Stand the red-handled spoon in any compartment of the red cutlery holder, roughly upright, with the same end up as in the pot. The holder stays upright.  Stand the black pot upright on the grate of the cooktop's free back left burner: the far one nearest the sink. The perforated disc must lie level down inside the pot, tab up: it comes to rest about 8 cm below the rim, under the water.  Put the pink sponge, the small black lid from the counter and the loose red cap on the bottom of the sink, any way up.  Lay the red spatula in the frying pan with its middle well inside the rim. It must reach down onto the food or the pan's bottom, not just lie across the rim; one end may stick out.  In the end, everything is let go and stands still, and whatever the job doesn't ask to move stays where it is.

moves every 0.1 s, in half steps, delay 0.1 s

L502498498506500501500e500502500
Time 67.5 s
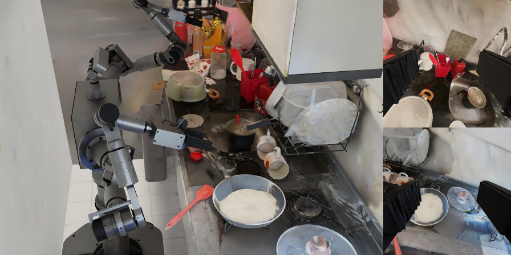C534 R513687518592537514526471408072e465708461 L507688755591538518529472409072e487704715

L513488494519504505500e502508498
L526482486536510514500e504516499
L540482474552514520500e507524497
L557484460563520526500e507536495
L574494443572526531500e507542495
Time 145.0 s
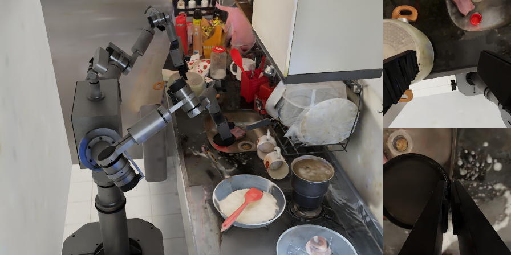C534 R543785648532594509529499404004e502693573 L491744729526597499499500400073e447689793

R526556565500480498497e494566554
R517548549498484498497e493554543
R508530528498492498497e494534525
R500514510e499512508
hold
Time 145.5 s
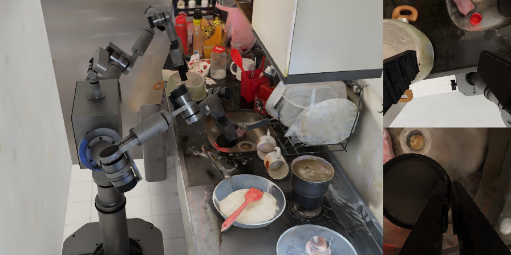C534 R546795659533594512540498409004e501706584 L491744729526597499499500400073e447689793

hold
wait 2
R502512500
R502524500
R500526500
R500526502
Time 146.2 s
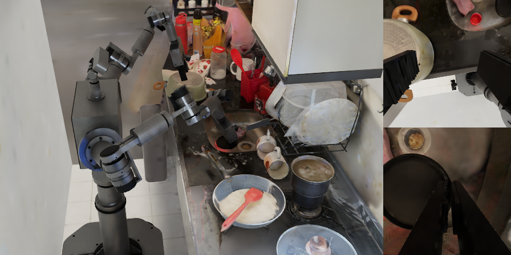C534 R547799659532594513541498409004e502708584 L491744729526597499499500400073e447689793

R502528502
R502530500502498500497
R502528500
R500528500
R500528502
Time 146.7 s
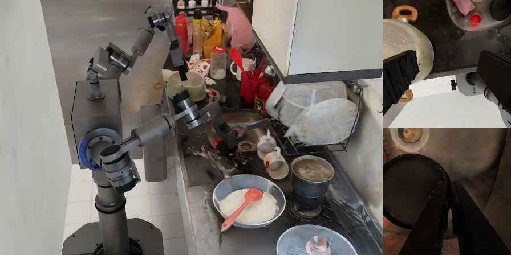C534 R547806660532594514542499409004e502712585 L491744729526597499499500400073e447689793

R500516500
R500514500
R502518502
R500512500500500500523
R500504500500500500523
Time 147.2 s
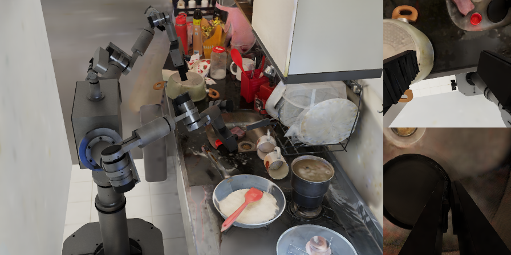C534 R548810660532594514541499409021e502715586 L491744729526597499499500400073e447689793

R500500500500500500505
hold
hold
hold
R494482497
R487462494
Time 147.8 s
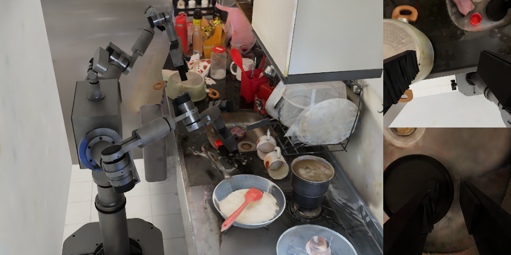C534 R547809660533593514542499409027e503712584 L491744729526597499499500400073e447689793

R479436489
R472418486e505442470
R466414472500500500540e504434458
R457416463500500500540
R455424451500500498519
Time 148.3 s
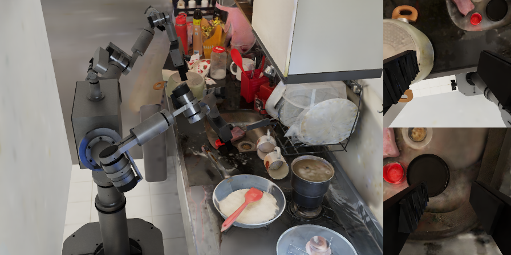C534 R538789654532594513541499409067e503697576 L491744729526597499499500400073e447689793

R450432444500500500506
R451434440
R449434439
R452438442
R456444447
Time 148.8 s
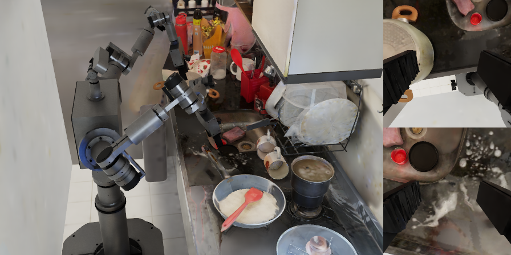C534 R524772637532594513541499409072e500680561 L491744729526597499499500400073e447689793

R468458461
R478468472
R488484486
R498496498
hold
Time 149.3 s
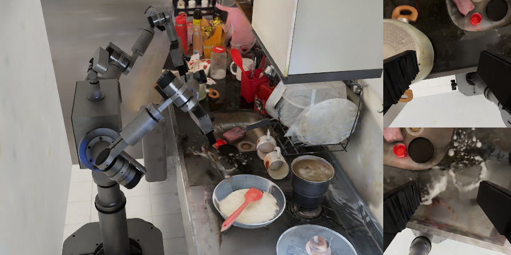C534 R519765631533594513541499409072e497673553 L491744729526597499499500400073e447689793

hold
hold
hold
hold
hold
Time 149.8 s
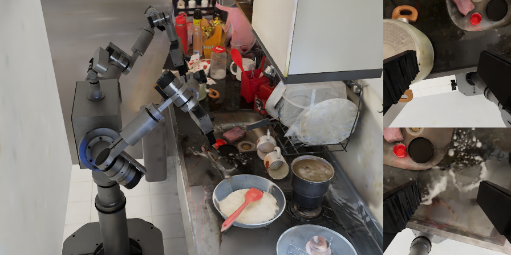C534 R519765631533594513541499409072e497673553 L491744729526597499499500400073e447689793

hold
hold
hold
hold
hold
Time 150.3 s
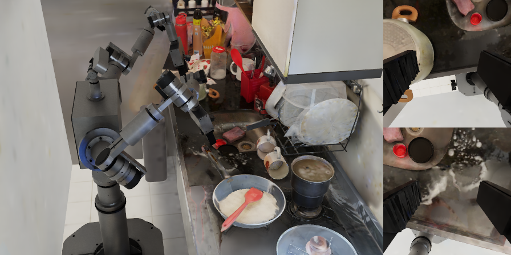C534 R519765631533594513541499409072e497673553 L491744729526597499499500400073e447689793

hold
hold
hold
hold
hold
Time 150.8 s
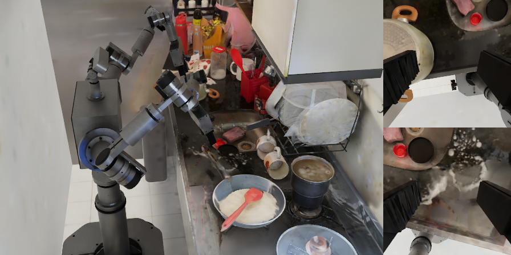C534 R519765631533594513541499409072e497673553 L491744729526597499499500400073e447689793

done
